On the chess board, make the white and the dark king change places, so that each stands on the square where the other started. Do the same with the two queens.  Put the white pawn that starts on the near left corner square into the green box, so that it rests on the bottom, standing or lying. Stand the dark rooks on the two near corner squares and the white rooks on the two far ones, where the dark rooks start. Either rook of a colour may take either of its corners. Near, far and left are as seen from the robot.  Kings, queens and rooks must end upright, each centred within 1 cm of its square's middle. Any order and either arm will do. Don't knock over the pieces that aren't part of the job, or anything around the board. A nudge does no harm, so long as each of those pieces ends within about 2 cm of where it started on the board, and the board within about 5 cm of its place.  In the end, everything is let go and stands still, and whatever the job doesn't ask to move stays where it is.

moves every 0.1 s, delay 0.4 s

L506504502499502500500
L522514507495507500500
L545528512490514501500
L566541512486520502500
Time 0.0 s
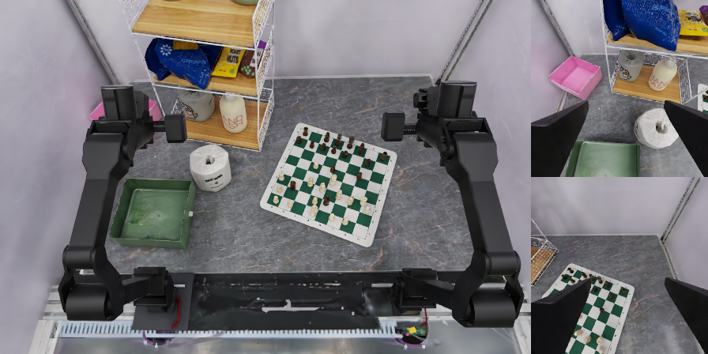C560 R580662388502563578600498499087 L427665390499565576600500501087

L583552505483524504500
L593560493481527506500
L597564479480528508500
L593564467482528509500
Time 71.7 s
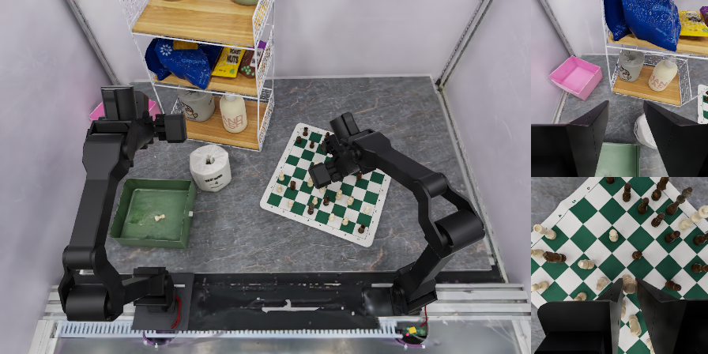C560 R541717384487594531592500540012 L427665390499564576600500502039

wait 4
R508500517500504500500
R524501546500511500500
R531502555501513500500
R518501530500507500500
R503501507
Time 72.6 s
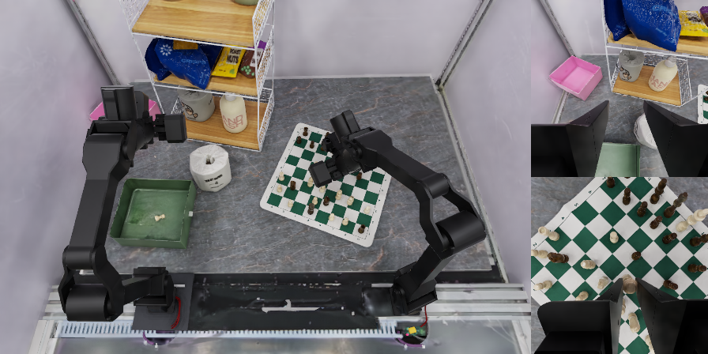C560 R541716385487594531592500539012 L427665390499564576600500502039

hold
hold
hold
hold
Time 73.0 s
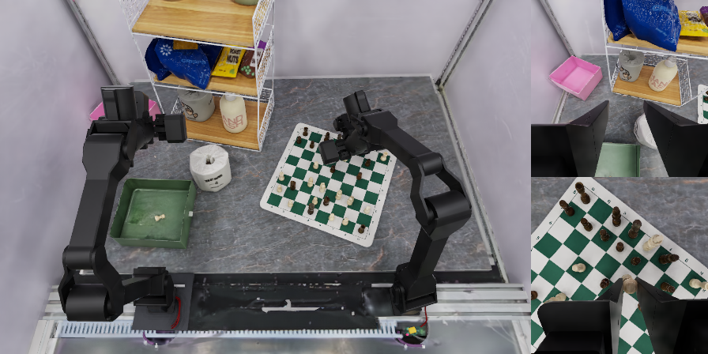C560 R550717399491594532596499527012 L427665390499564576600500502039

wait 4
R500506500
R500512500
R500516500
R500514500
R500513499
R500510499
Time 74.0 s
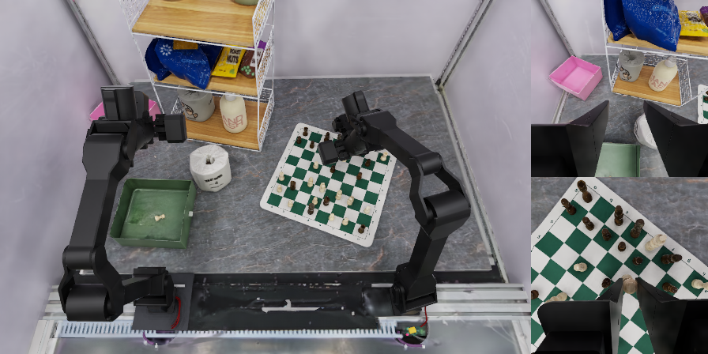C560 R549719399491594532596500528012 L427665390499564576600500502039

R500508500
R500507500
R500505500
R500504499
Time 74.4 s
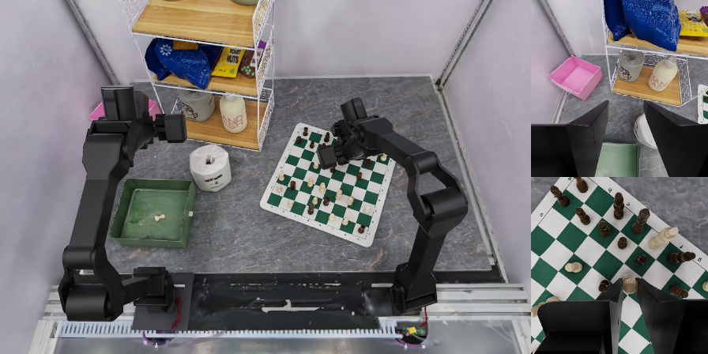C560 R549724399491594532596500528012 L427665390499564576600500502039

R501502500501500500515
R500502499500500500515
R500500500500500500511
hold
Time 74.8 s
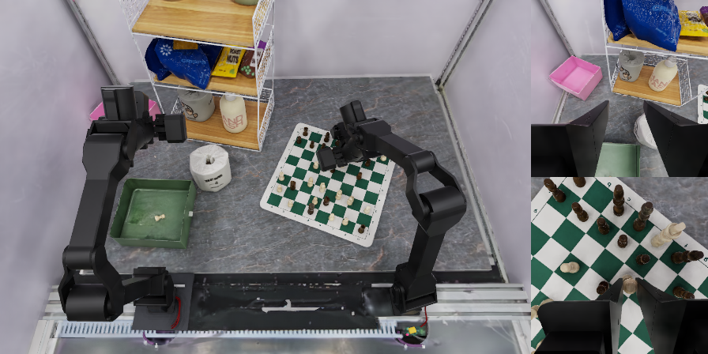C560 R549726399491594532596500528012 L427665390499564576600500502039

hold
hold
hold
R500496500
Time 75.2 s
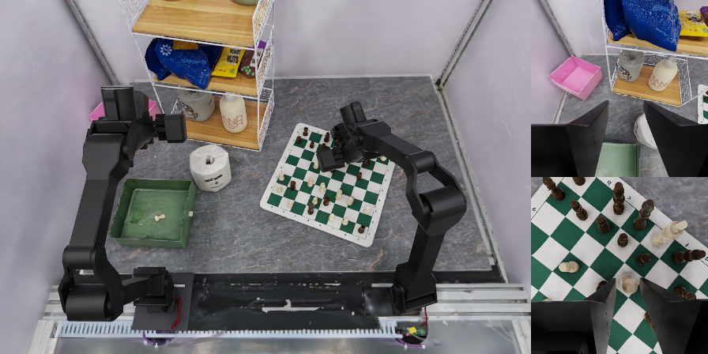C560 R550726399491594532596499528028 L427665390499564576600500502039

R499492500
R500487500
R501485500
R500484500
R500485500
R500488501
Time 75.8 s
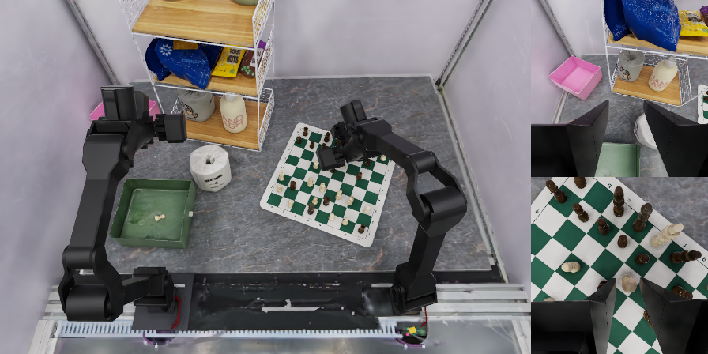C560 R550724399491594532596499528028 L427665390499564576600500502039

R501494500
hold
hold
hold
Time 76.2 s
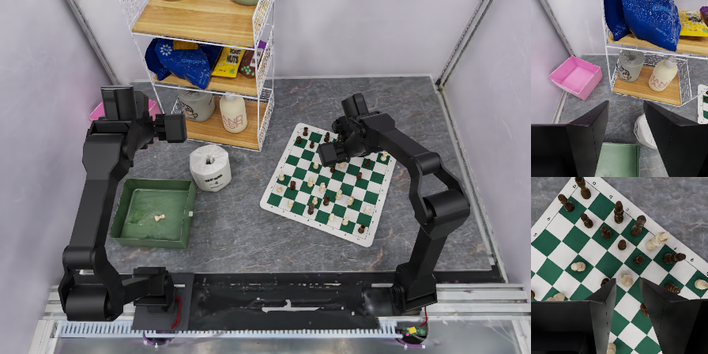C560 R549719399491594532596499528028 L427665390499564576600500502039

hold
R499500502500499500500
R498498507500495500500
R498498514499489499500
R497497520498483499500
R497497525499480499500
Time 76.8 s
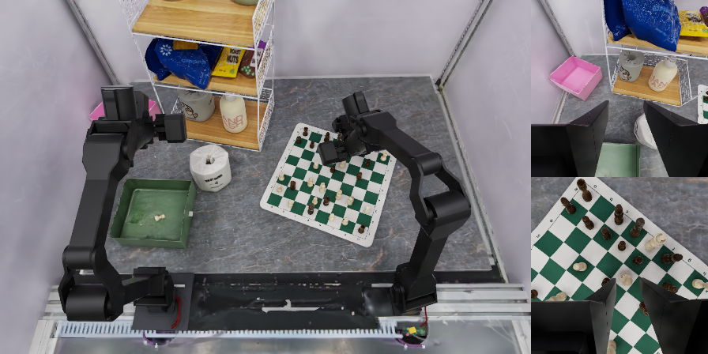C560 R549718399491594532596499528028 L427665390499564576600500502039

R498497527499478500500
R498499527500477500500
R499500525500477500500
R500501522501478501500
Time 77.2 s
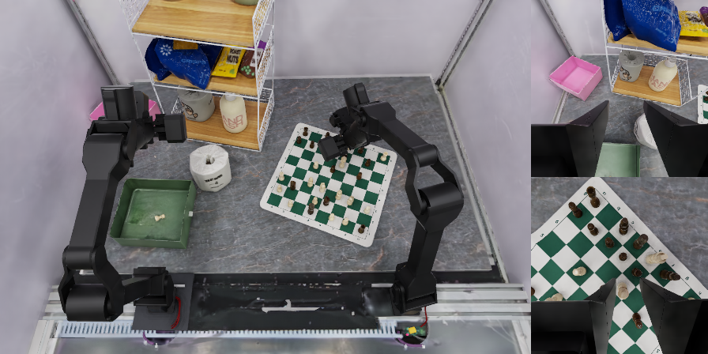C560 R548717406486595528588499547028 L427665390499564576600500502039

R501500519502482501500
R501501513501486501500
R501500508501491500500
R500499504500496500500
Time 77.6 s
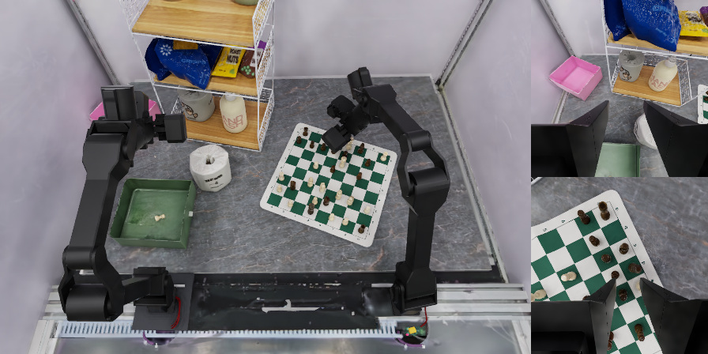C560 R548717416477595522570500572028 L427665390499564576600500502039

R500501501
hold
hold
hold
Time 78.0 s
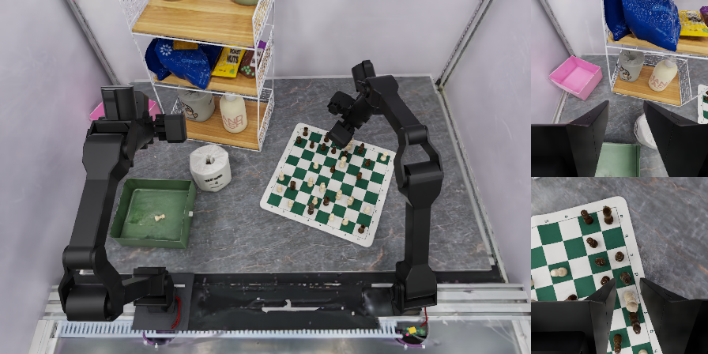C560 R548717420474594520559500581028 L427665390499564576600500502039

hold
hold
hold
hold
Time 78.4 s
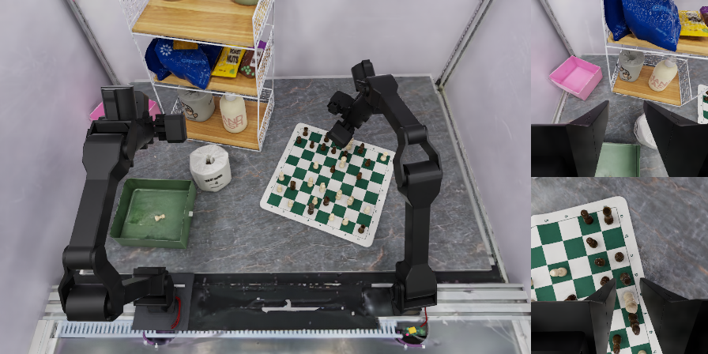C560 R548718420474594519559500581028 L427665390499564576600500502039

R501506500
R501512500
R499514500
R500515499
R500515498
R500511499
R499507500
R500505500501500501490
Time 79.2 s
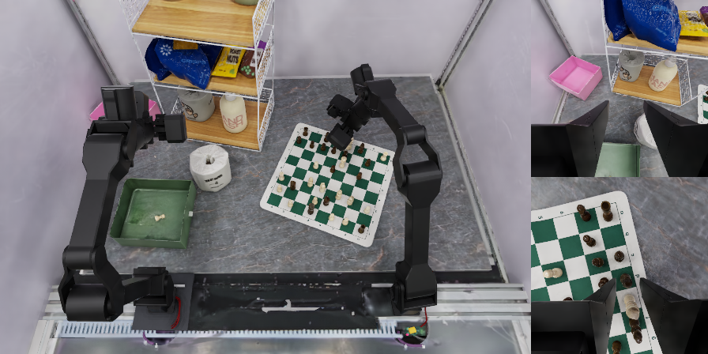C560 R548722420473594520559500581028 L427665390499564576600500502039

R500505500500500500490
R501502500500500500489
R500501500500500500492
hold
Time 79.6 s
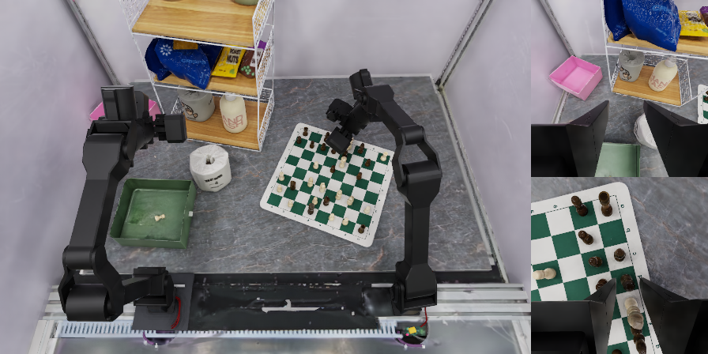C560 R548726419473594520559500581023 L427665390499564576600500502039

hold
hold
hold
R500496499
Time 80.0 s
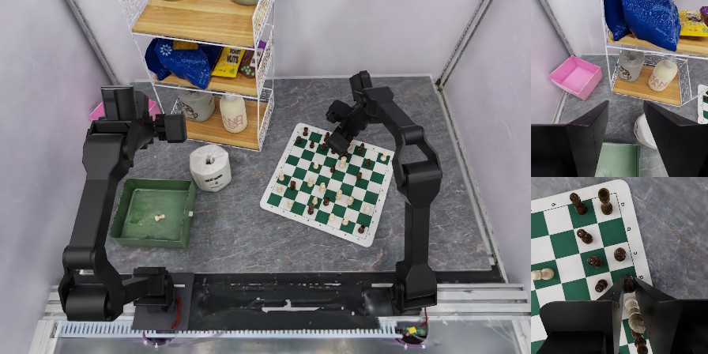C560 R548726419473594520559500581011 L427665390499564576600500502039

R499492499
R500487500
R500485501
R501484500
R500485500
R500484500
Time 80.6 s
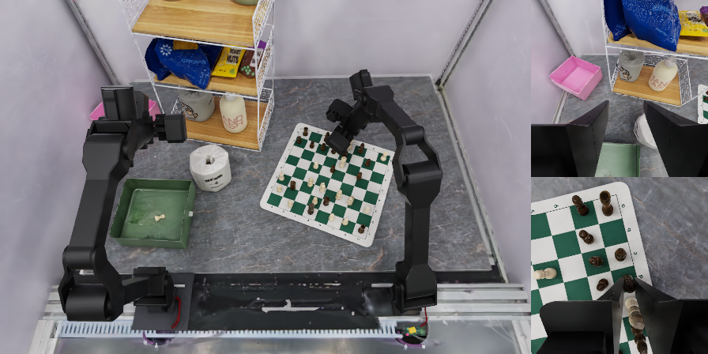C560 R548724419473594520559500581011 L427665390499564576600500502039

R501487500
R500492500
R501498500
hold
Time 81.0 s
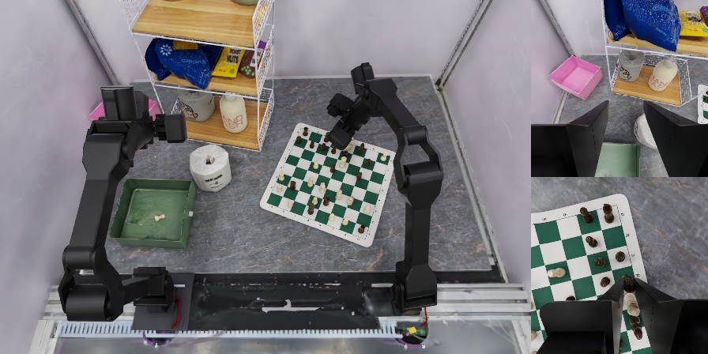C560 R548719419473594520559500581011 L427665390499564576600500502039

hold
hold
R499500498
R496498493500503500500
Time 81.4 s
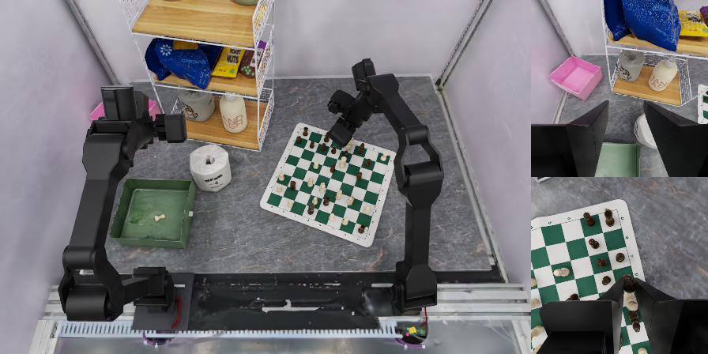C560 R548716419473594520559500581011 L427665390499564576600500502039

R493498484499505500500
R491498476499508500500
R490498468499510500500
R490500462500511500500
R491502458499511500500
R493505457500511500500
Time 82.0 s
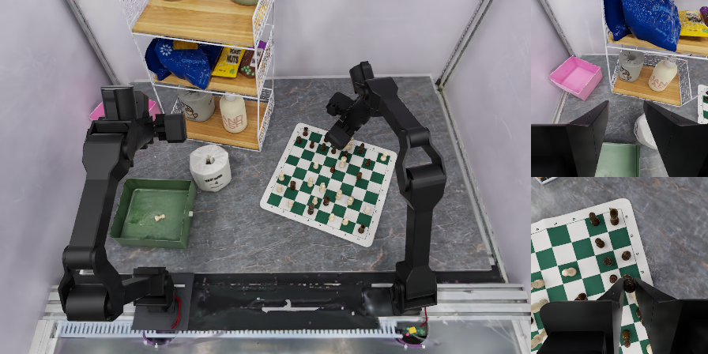C560 R546715415474594521563500578011 L427665390499564576600500502039

R495507456500511500500
R499508459500511500500
R501508465500509501500
R501507473501507501500
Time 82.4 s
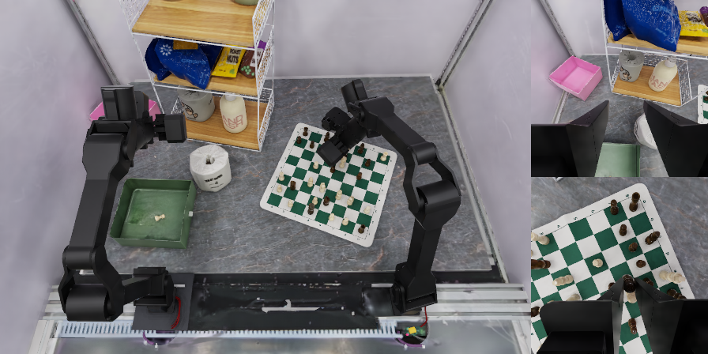C560 R542715398478595524575500567011 L427665390499564576600500502039

R501505484501504500500
R501502493
hold
hold
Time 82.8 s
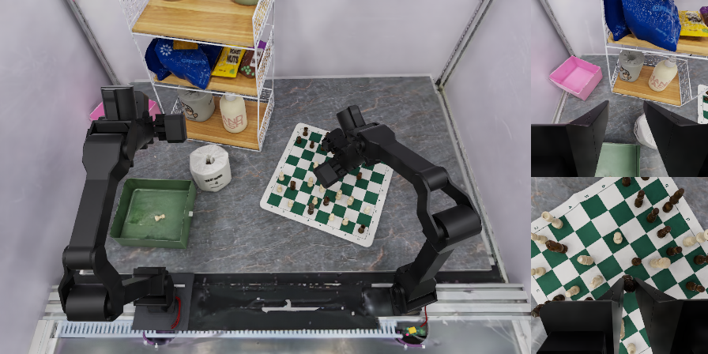C560 R542718385481594527582500557011 L427665390499564576600500502039

hold
hold
hold
hold
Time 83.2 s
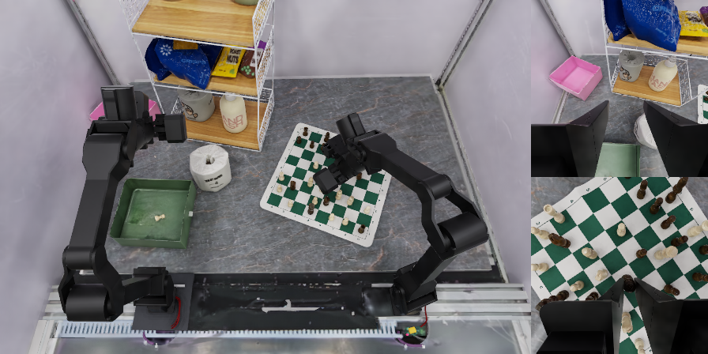C560 R542718382482594528583500555011 L427665390499564576600500502039

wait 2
R500506500
R500513500
R501515500
R501514500
R501511500
R500508500
R500506500
R501505500
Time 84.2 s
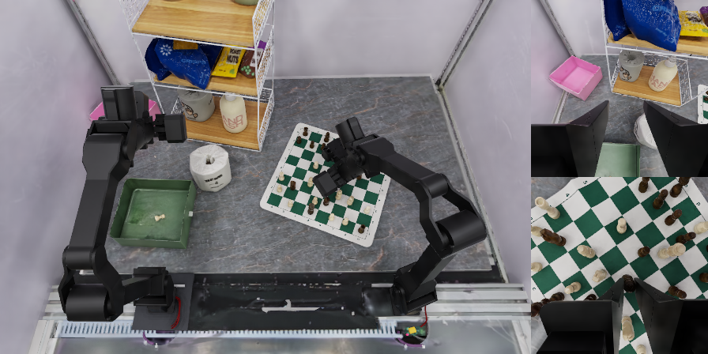C560 R542723382482594528583500555011 L427665390499564576600500502039

R500504500
R500503500500500500517
R500501500500500500517
R500500500500500500511
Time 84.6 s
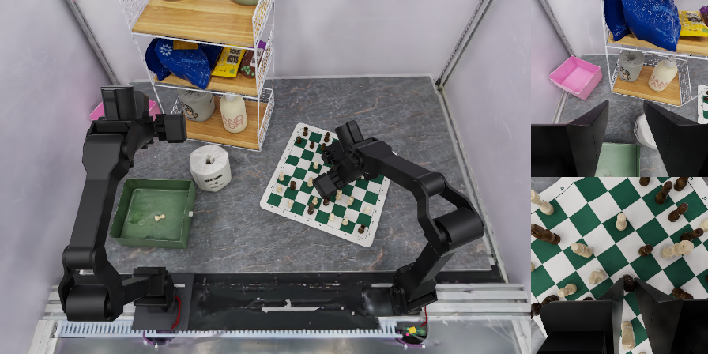C560 R542725382482594528583500555011 L427665390499564576600500502039

hold
hold
hold
hold
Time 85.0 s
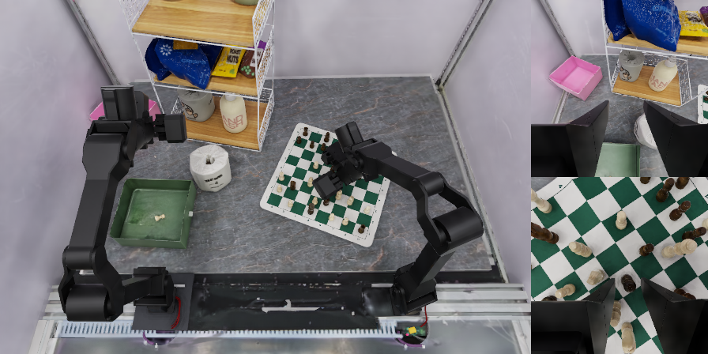C560 R542726382482594528583500555028 L427665390499564576600500502039

R500497500
R500493500
R500488500
R500485500
R500484500
R500484500
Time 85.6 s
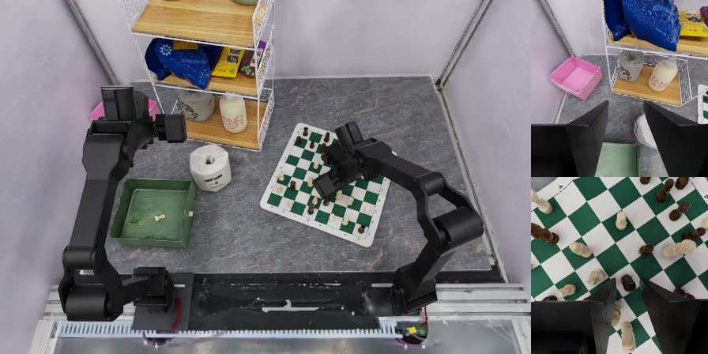C560 R542726382482594528583500555028 L427665390499564576600500502039

R500488500
R500493500
R500498500
hold
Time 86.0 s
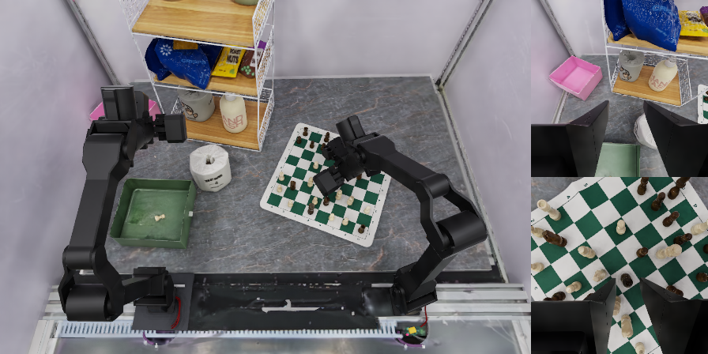C560 R542719382482594528583500555028 L427665390499564576600500502039

hold
hold
hold
hold
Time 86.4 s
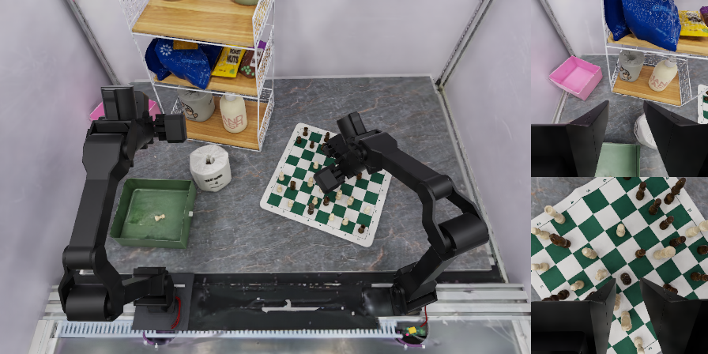C560 R542718382482594528583500555028 L427665390499564576600500502039

R503499511
R512498535499498500500
R522498554500496500500
R522499546501496501500
R512500522
R502500505
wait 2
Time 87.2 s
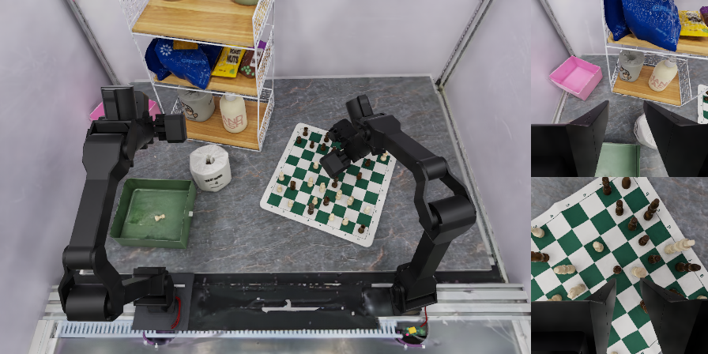C560 R549718398481594528581499559028 L427665390499564576600500502039

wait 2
R500506500
R500512499
R499516498
R499515498
R499513499
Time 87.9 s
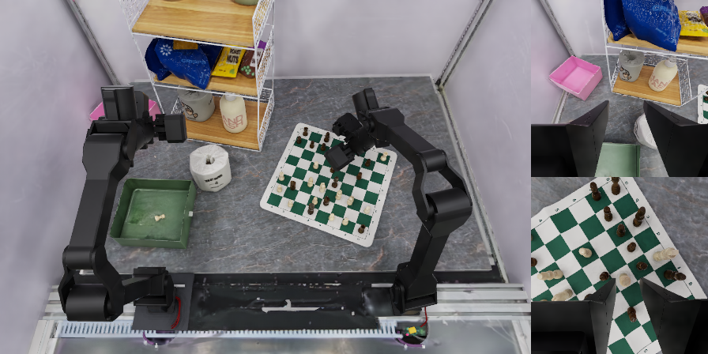C560 R550718399480594527581500559028 L427665390499564576600500502039

R500508499
R500505500
R500504500
R501505500500500499490
